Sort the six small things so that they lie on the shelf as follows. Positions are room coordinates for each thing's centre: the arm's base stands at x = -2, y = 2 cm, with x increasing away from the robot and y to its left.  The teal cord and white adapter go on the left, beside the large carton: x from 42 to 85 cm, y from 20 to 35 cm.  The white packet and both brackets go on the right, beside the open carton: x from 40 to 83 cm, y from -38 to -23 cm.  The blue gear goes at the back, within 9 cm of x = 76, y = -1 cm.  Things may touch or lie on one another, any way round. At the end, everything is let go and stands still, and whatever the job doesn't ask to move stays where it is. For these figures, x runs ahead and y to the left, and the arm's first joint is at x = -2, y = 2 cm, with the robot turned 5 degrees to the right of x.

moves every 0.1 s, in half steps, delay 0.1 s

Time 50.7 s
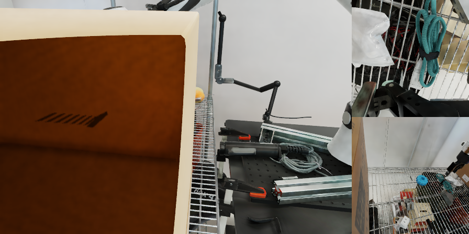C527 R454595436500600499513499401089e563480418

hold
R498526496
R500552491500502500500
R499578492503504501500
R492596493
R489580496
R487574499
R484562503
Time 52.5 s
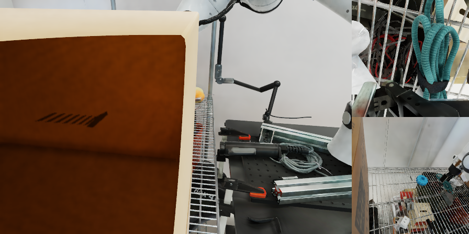C527 R456617435500600499512499401089e559491418

R488516503
R490514502
R492510501503502501460
R492506501503502501460
R494506501502500499460
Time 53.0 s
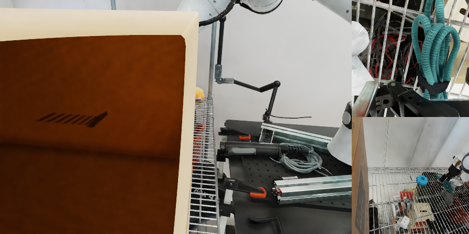C527 R456617435500600499511499401081e559492418

R494506501502500499460
R494506501502500499460
R495506502502500499460
R495506502502500499460
R494508501502500499461
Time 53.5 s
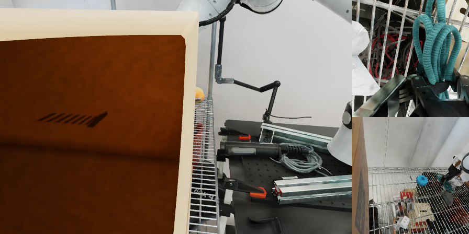C527 R456617435500600499511499401037e559492418

R496508500502500499465
R496508500502500499465
R496508500502500499465
R496508500
R496508500
